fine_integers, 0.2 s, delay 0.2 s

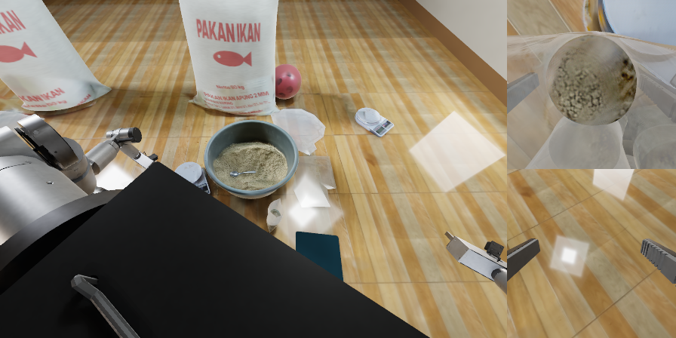R 655 -390 267, 73 2 -68, -1 -100 -4, 92. L 356 740 88, 21 0 -98, -1 -100 0, 92. Base. Head 34 54. Camera 133 33 954, 47 33 -82, 56 -83 -1
65467,-39027,26742,-28528,335,-12397,9200,35629,73952,8814,-31242,220,-3255,9182,0,0,0,5999,9480

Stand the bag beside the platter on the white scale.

65476,-39021,26765,-28526,347,-12383,9200,35602,73903,6116,-31242,220,-3255,9200,0,0,-3,5994,9484
